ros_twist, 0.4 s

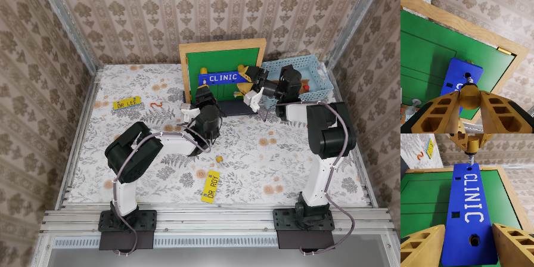R 469 -107 216, 44 90 1, 1 -1 100, 58. L 413 24 226, 100 8 0, -4 38 93, 24. Camera -181 22 950, 49 3 -87, 0 -100 -3

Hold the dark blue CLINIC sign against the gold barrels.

right_twist: {linear: {x: 0.000, y: 0.000, z: 0.000}, angular: {x: 0.00, y: 0.00, z: 0.00}}
right_gripper: {position: 0.017}
left_twist: {linear: {x: 0.005, y: -0.001, z: 0.000}, angular: {x: 0.00, y: 0.00, z: 0.00}}
left_gripper: {position: 0.000}
